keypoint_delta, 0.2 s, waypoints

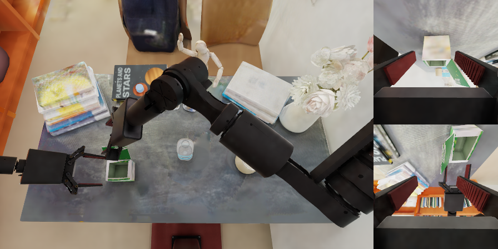R -241 578 156, -58 81 0, 0 0 -100, 83. L -288 696 70, 75 66 1, -1 0 100, 85. Camera 764, 1 94 33, 100 -1 0

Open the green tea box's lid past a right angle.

R501504500503502495503502504 L472475500498500505499500496
